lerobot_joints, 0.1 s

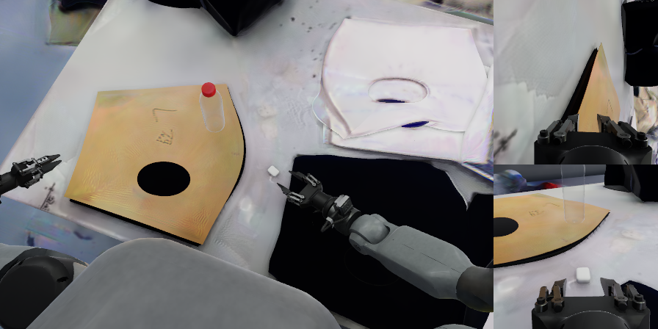R joints 19 36 -107 98 66 25 -5, 434 -57 40, 36 80 -47, 91 -41 0, 55. L joints 149 -5 -40 -60 -143 28 74, 244 617 78, 82 -40 -41, 37 -18 91, 30. Camera 111 -46 1021, 31 11 -94, 34 -94 0
{"right_j1.pos": 18.6, "right_j2.pos": 35.6, "right_j3.pos": -107.4, "right_j4.pos": 98.3, "right_j5.pos": 65.6, "right_j6.pos": 24.6, "right_j7.pos": -4.9, "right_grip.pos": 61, "left_j1.pos": 148.9, "left_j2.pos": -4.8, "left_j3.pos": -39.6, "left_j4.pos": -59.6, "left_j5.pos": -142.7, "left_j6.pos": 28.2, "left_j7.pos": 73.5, "left_grip.pos": 33}

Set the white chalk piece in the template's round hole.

{"right_j1.pos": 15.1, "right_j2.pos": 41.6, "right_j3.pos": -105.6, "right_j4.pos": 94.1, "right_j5.pos": 67.3, "right_j6.pos": 25.3, "right_j7.pos": -2.7, "right_grip.pos": 60, "left_j1.pos": 148.9, "left_j2.pos": -4.8, "left_j3.pos": -39.6, "left_j4.pos": -59.6, "left_j5.pos": -142.7, "left_j6.pos": 28.2, "left_j7.pos": 73.5, "left_grip.pos": 33}
